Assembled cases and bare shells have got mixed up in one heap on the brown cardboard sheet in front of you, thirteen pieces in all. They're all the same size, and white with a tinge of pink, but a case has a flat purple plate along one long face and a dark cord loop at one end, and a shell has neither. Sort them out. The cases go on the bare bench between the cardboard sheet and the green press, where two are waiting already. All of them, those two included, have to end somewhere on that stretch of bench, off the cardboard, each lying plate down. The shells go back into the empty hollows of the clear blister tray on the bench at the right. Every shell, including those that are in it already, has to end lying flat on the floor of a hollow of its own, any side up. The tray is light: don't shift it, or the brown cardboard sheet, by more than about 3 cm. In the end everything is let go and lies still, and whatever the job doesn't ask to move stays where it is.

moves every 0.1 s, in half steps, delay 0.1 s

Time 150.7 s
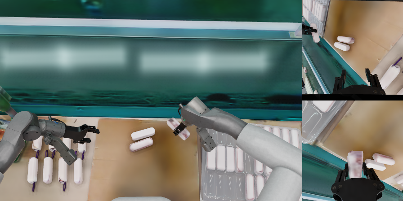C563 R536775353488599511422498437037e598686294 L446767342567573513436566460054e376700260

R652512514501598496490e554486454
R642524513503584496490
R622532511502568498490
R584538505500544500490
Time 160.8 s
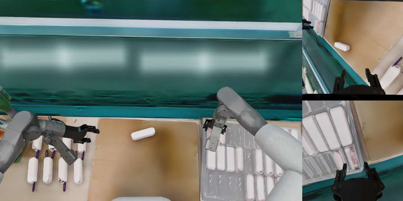C563 R565781354500600499407500536047e600681292 L446767342567573513436566460054e376700260

R365498509500556498500
R361506506500556500500
R363510508500556500500
R363516506500554500500
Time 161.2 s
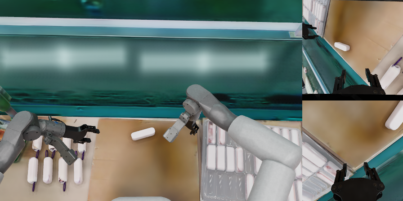C563 R538780357500600499430501572047e585682301 L446767342567573513436566460054e376700260

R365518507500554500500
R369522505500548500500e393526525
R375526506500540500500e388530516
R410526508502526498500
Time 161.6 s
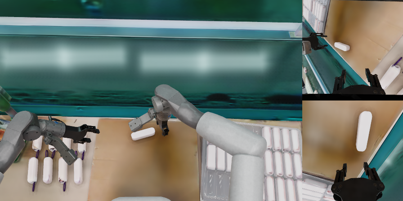C563 R511784358500600499462501592047e566687307 L446767342567573513436566460054e376700260

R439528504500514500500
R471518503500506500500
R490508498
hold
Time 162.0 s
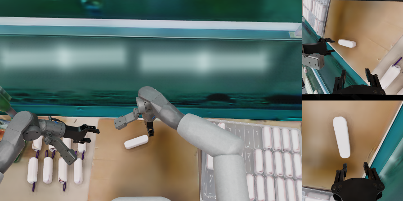C563 R500788359501600500470500595047e554692307 L446767342567573513436566460054e376700260

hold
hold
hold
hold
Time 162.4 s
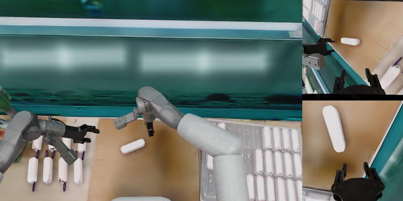C563 R500788359501600500470500596047e555692307 L446767342567573513436566460054e376700260

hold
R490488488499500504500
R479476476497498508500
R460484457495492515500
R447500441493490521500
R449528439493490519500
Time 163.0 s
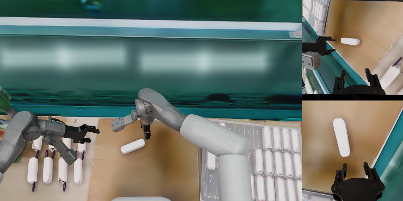C563 R495785353493600497468500595047e558691307 L446767342567573513436566460054e376700260

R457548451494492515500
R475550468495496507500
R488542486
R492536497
